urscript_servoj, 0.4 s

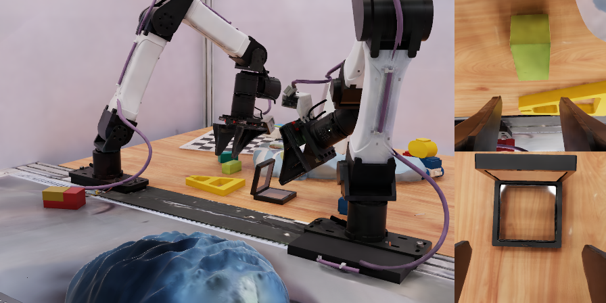R joints 33 67 25 -12 -47 -45, 146 -90 64, -7 82 -56, 100 8 -1, 86. L joints -27 115 83 -68 5 -22, 248 145 54, -20 1 -98, -8 -100 1, 46. Camera -823 -605 365, 80 56 -23, 58 -82 0
servoj([0.5716, 1.1719, 0.4373, -0.2081, -0.8261, -0.7935]) # right
rq_move(2) # right
servoj([-0.4764, 2.0040, 1.4412, -1.1797, 0.0855, -0.3885]) # left
rq_move(121) # left

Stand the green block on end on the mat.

rq_move(0) # right
servoj([-0.4678, 2.0068, 1.4910, -1.1779, 0.0601, -0.4331]) # left
rq_move(122) # left
